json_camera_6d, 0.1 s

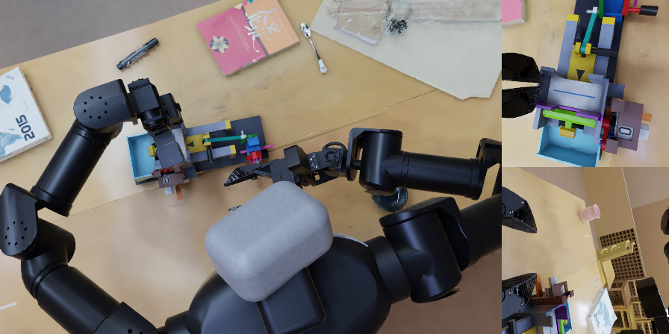R -47 67 1220, -90 30 31, -19 -93 33, 55. L -189 -105 1303, 6 9 99, -93 36 2, 3. Camera 1403, 0 -16 -99
{"right": {"position": [-0.047, 0.067, 1.220], "rotation": [-0.381, -0.238, -0.893, -0.190, -0.925, 0.328], "gripper": 0.055}, "left": {"position": [-0.189, -0.105, 1.303], "rotation": [0.353, 0.930, -0.105, -0.934, 0.357, 0.023], "gripper": 0.003}}

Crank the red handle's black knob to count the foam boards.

{"right": {"position": [-0.069, 0.065, 1.210], "rotation": [-0.189, -0.552, -0.812, 0.017, -0.829, 0.560], "gripper": 0.055}, "left": {"position": [-0.190, -0.098, 1.310], "rotation": [0.353, 0.928, -0.118, -0.934, 0.357, 0.011], "gripper": 0.002}}
